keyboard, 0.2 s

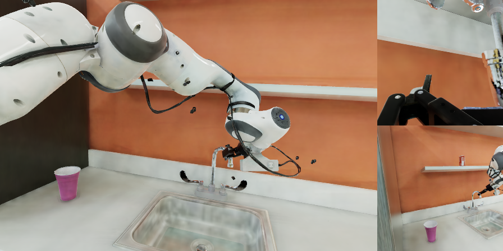R 215 255 811, -15 62 77, -98 0 -19, 87. Camera 450, 1 15 99, 100 -6 0

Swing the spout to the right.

> f1
